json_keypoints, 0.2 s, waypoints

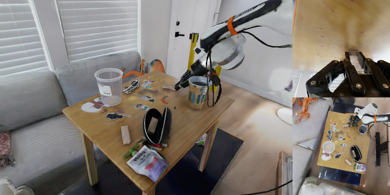R 636 -132 21, 59 26 -77, -38 92 1, 26. Camera 335 586 436, 48 -70 -53, -82 -57 1
{"arm": {"points": [564.7, -162.9, 113.2, 644.5, -153.4, 21.1, 626.8, -111.0, 21.6]}}

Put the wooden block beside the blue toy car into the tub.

{"arm": {"points": [570.5, -163.2, 111.4, 647.9, -147.8, 19.6, 634.9, -118.0, 19.4]}}
